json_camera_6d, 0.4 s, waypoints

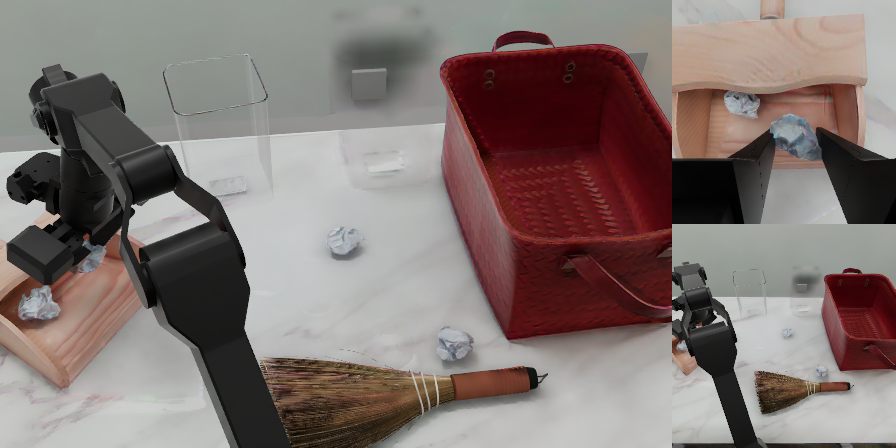R -299 38 992, -26 63 73, 48 -57 67, 33. Camera 762, 0 -74 -67
{"arm": {"position": [-0.299, 0.038, 0.992], "rotation": [-0.839, -0.521, 0.156, 0.478, -0.571, 0.667], "gripper": 0.033}}

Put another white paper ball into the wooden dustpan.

{"arm": {"position": [-0.305, 0.054, 1.009], "rotation": [-0.839, -0.520, 0.157, 0.479, -0.571, 0.667], "gripper": 0.027}}
